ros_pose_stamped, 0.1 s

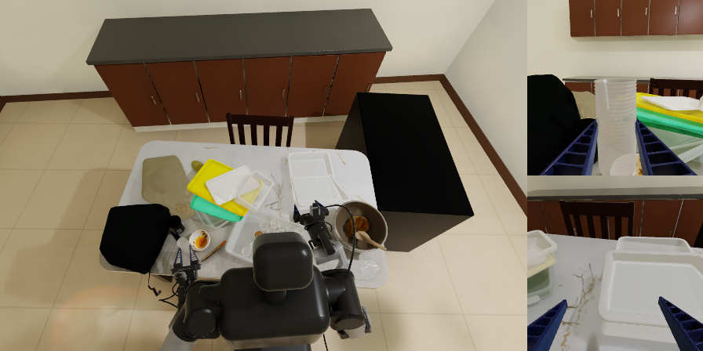R 438 -210 173, 96 16 -25, 16 -99 -2, 103. L 262 360 175, 96 10 27, 9 -100 3, 41. Camera -88 31 1330, 52 -4 -85, -7 -100 0
right_pose: {position: {x: 0.4384, y: -0.2104, z: 0.1730}, orientation: {x: -0.788, y: -0.056, z: -0.611, w: 0.058}}
right_gripper: {position: 0.1034}
left_pose: {position: {x: 0.2619, y: 0.3596, z: 0.1748}, orientation: {x: -0.603, y: -0.040, z: -0.796, w: 0.029}}
left_gripper: {position: 0.0415}

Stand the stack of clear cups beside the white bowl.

left_pose: {position: {x: 0.2391, y: 0.3819, z: 0.1696}, orientation: {x: -0.607, y: -0.052, z: -0.790, w: 0.071}}
left_gripper: {position: 0.0307}
